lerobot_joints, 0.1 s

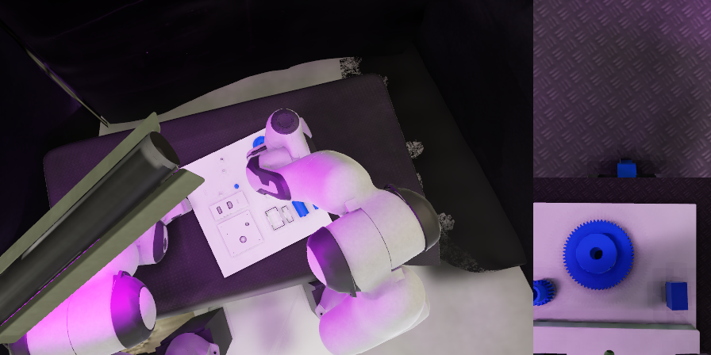R joints 5 17 1 -139 3 158 40, 498 -201 92, 3 3 -100, 14 -99 -2, 51. L joints -1 21 -4 -150 9 171 24, 416 203 25, 0 0 -100, 14 -99 0, 9. Camera 194 -61 1257, 20 -7 -98, -32 -95 0
{"right_j1.pos": 4.7, "right_j2.pos": 17.2, "right_j3.pos": 0.8, "right_j4.pos": -138.6, "right_j5.pos": 2.6, "right_j6.pos": 157.6, "right_j7.pos": 39.8, "right_grip.pos": 65, "left_j1.pos": -1.2, "left_j2.pos": 21.4, "left_j3.pos": -3.6, "left_j4.pos": -149.8, "left_j5.pos": 9.2, "left_j6.pos": 171.0, "left_j7.pos": 23.9, "left_grip.pos": 11}

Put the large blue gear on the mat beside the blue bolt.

{"right_j1.pos": 7.3, "right_j2.pos": 20.8, "right_j3.pos": -0.6, "right_j4.pos": -134.4, "right_j5.pos": 0.5, "right_j6.pos": 155.3, "right_j7.pos": 44.1, "right_grip.pos": 66, "left_j1.pos": -1.2, "left_j2.pos": 21.4, "left_j3.pos": -3.6, "left_j4.pos": -149.8, "left_j5.pos": 9.2, "left_j6.pos": 171.0, "left_j7.pos": 23.9, "left_grip.pos": 0}
